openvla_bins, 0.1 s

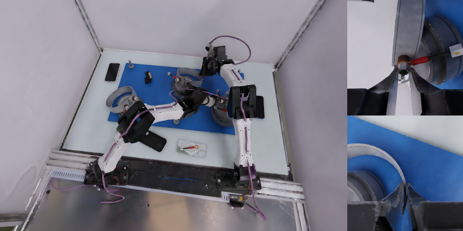R 165 -250 1121, -40 -19 89, 92 -8 39, 5. L 82 -154 1014, 16 -62 76, -8 76 64, 17. Camera 937, -1 -47 -88

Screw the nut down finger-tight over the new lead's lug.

128 128 128 128 128 128 0 128 128 128 128 128 128 102
